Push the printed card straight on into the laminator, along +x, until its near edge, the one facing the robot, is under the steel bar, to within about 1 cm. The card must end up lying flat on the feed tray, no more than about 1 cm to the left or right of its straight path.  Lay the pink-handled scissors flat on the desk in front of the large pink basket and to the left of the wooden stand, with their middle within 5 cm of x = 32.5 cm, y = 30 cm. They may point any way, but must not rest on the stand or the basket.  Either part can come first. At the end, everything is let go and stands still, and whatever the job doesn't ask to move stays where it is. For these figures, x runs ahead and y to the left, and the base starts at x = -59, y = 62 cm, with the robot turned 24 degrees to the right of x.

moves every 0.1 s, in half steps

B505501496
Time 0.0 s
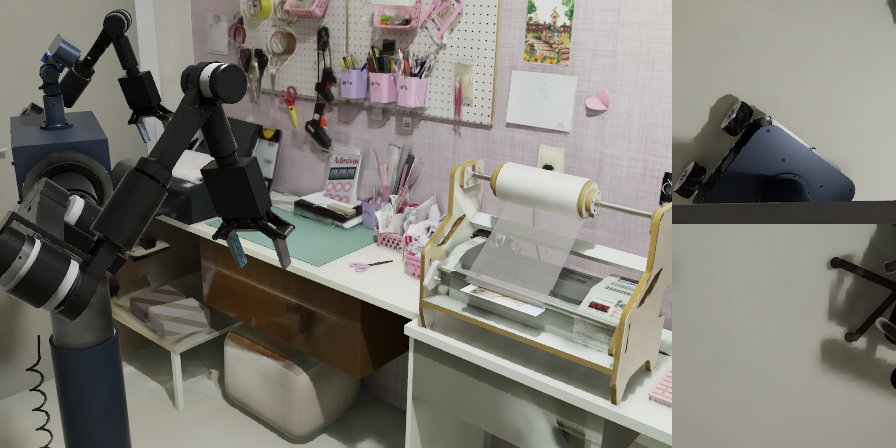C520 R463631553526596510586482453086 L368629780526596509586481453086 E500537

B510501493
B515502491
B518502489
B518503488
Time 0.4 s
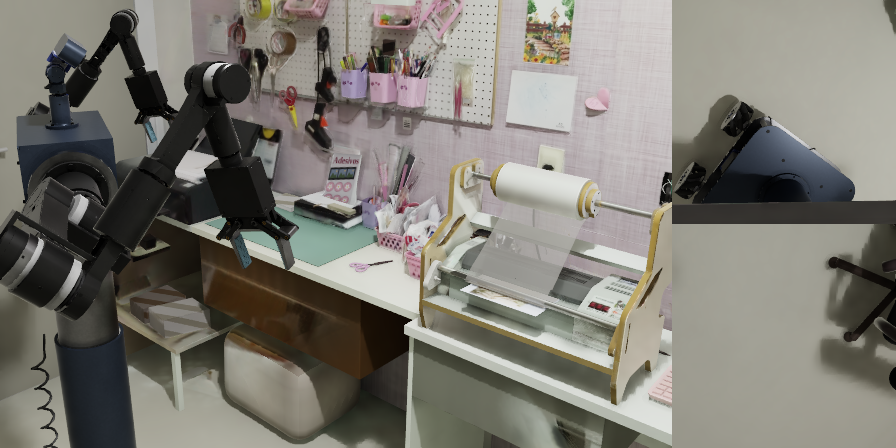C520 R464631553526596510586482452086 L372629781526596509586481452086 E500537

B518503488
B518503488
B518503489
B518503489
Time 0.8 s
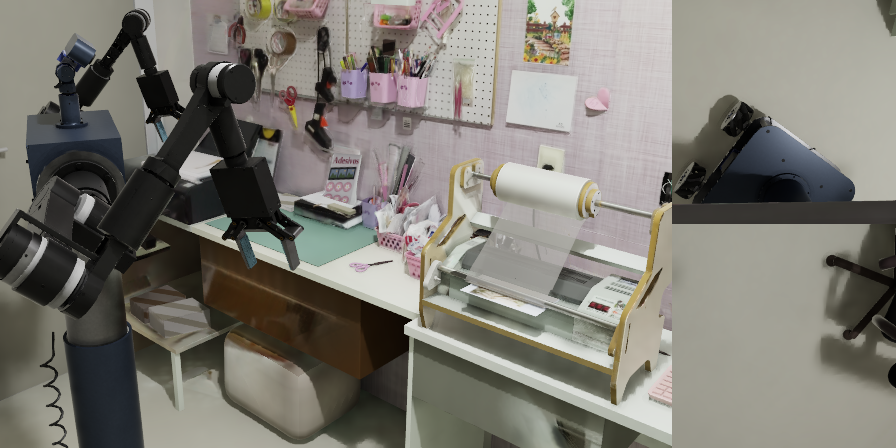C520 R467631552526596509585482450086 L381629783527596509584481450086 E500537

B518503489
B518503488
B518503488
B519503488
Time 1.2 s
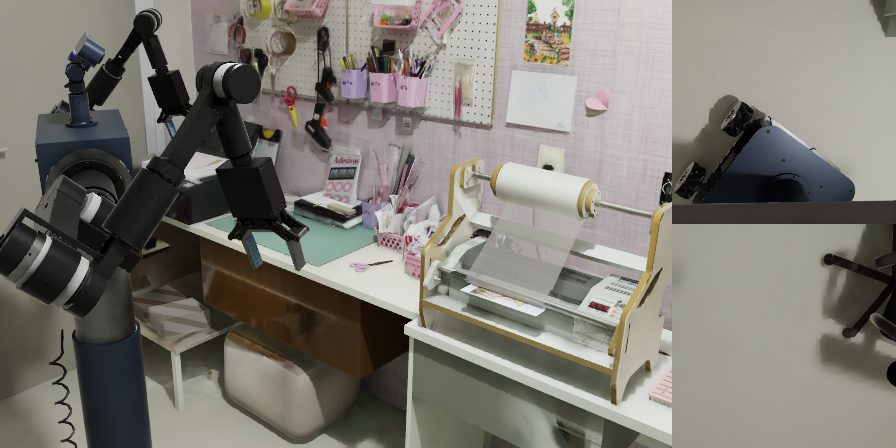C520 R469631551527596509584482448086 L387629784527596508583481448086 E500537

B519503488
B519503488
B518503488
B518503489
